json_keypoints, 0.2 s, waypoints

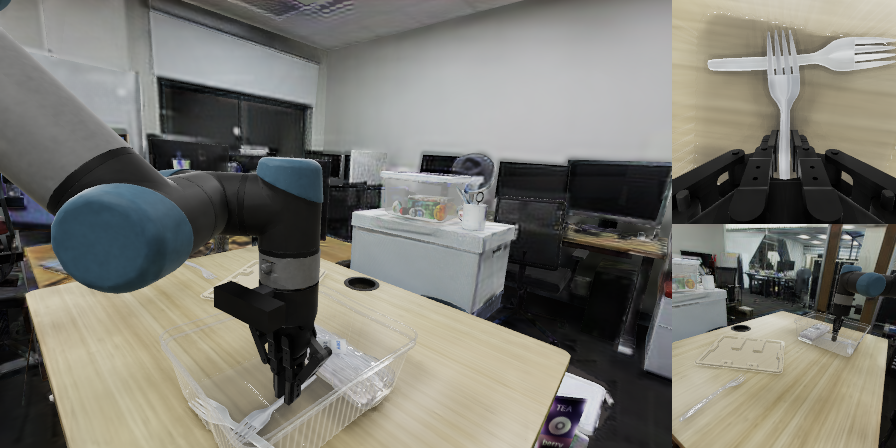R 424 -325 25, 0 0 -100, -1 100 0, 12. Camera 141 -596 340, 79 57 -22, 59 -80 5
{"arm": {"points": [423.5, -324.4, 144.8, 423.7, -340.8, 24.8, 423.4, -309.0, 24.7]}}

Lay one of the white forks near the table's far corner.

{"arm": {"points": [423.5, -324.4, 144.8, 423.6, -335.0, 24.9, 423.4, -314.7, 24.8]}}
